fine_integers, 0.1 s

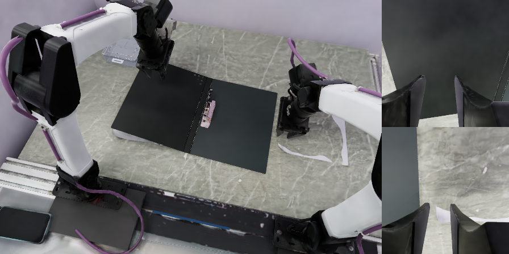R 293 -215 32, 26 1 -97, 0 -100 -1, 29. L 370 205 114, 32 -2 -95, -6 -100 0, 39. Camera -107 -7 717, 46 10 -88, 21 -98 0
29299,-21500,3222,-31081,26,-4134,2910,36985,20540,11357,30900,-1003,5078,3921

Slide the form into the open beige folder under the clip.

28722,-21574,1653,-31199,11,-3778,3004,36984,20540,11357,30900,-1003,5078,3972
